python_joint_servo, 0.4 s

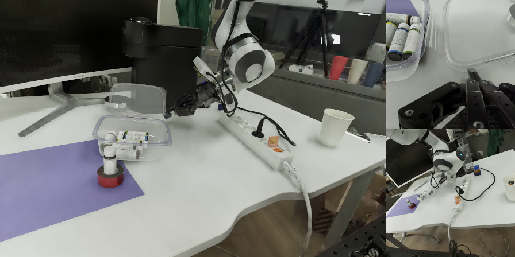R joints -16 55 -2 -90 75 118 38, 688 -33 47, 33 76 -56, 92 -38 2, 0. Camera 54 282 335, 76 -50 -42, -50 -86 12
arm.servo_j([-0.284, 0.964, -0.030, -1.578, 1.313, 2.067, 0.668])
arm.gripper.move(0.000)

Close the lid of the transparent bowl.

arm.servo_j([-0.262, 0.752, -0.035, -1.792, 1.307, 2.070, 0.694])
